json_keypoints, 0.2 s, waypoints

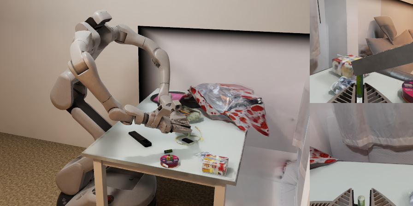R 602 -187 125, 77 54 -34, 48 -84 -25, 22. L 594 -167 91, 63 -76 -17, -77 -64 0, 8. Camera 975 -1732 845, -32 88 -34, 94 34 0
{"right": {"points": [510.0, -252.6, 166.1, 591.8, -169.6, 130.4, 612.2, -205.1, 119.7]}, "left": {"points": [518.0, -75.6, 111.6, 582.7, -175.6, 91.3, 604.5, -157.4, 91.2]}}

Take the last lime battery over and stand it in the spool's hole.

{"right": {"points": [510.0, -251.9, 166.7, 593.6, -171.8, 130.1, 611.3, -203.3, 120.7]}, "left": {"points": [518.1, -75.2, 112.7, 584.4, -173.8, 91.8, 603.4, -157.9, 91.7]}}
